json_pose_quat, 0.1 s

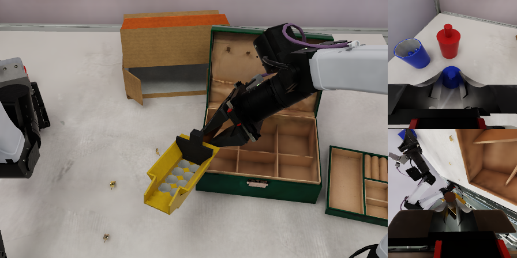R 245 -23 135, -3 78 -62, -44 -57 -70, 18. L 417 365 29, 90 37 -24, 38 -93 0, 39. Camera -246 -5 699, 67 0 -74, 1 -100 1
{"right": {"position": [0.245, -0.023, 0.135], "rotation": [0.421, -0.879, 0.196, 0.111], "gripper": 0.018}, "left": {"position": [0.417, 0.365, 0.029], "rotation": [0.118, -0.772, -0.152, -0.605], "gripper": 0.039}}

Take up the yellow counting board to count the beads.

{"right": {"gripper": 0.005}, "left": {"position": [0.414, 0.365, 0.034], "rotation": [0.122, -0.787, -0.149, -0.586], "gripper": 0.040}}
